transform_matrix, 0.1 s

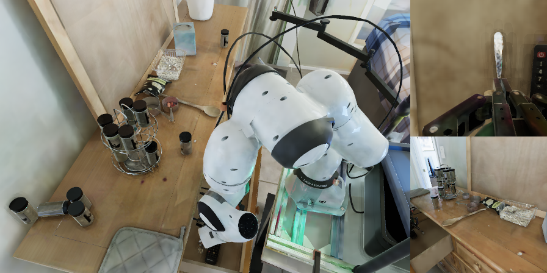R 307 233 71, 45 -16 -88, -89 -12 -43, 4. Camera 169 579 1074, 24 -60 -77, -93 -37 0
matrix: 0.039 -0.893 0.447 0.307 -0.980 -0.122 -0.157 0.233 0.195 -0.432 -0.880 0.071; gripper: 0.004

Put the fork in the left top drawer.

matrix: 0.043 -0.883 0.467 0.314 -0.982 -0.124 -0.144 0.235 0.185 -0.453 -0.872 0.062; gripper: 0.019
